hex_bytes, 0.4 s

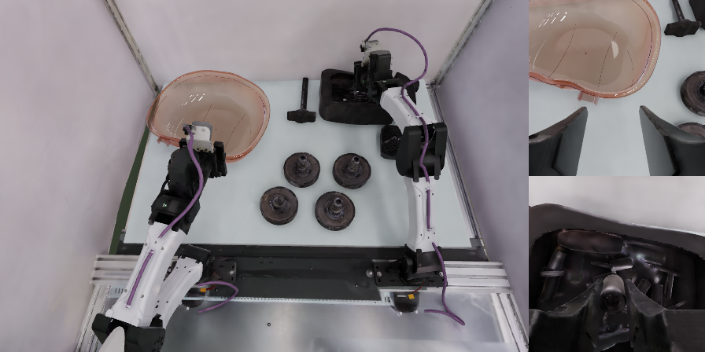R 297 833 818, -9 51 86, 99 0 11, 24. L -183 692 438, 13 33 94, 99 0 -14, 56. Camera 950, -5 88 46, 100 6 0

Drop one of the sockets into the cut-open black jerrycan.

7A680783A800800800FFF8008008008008008005CE
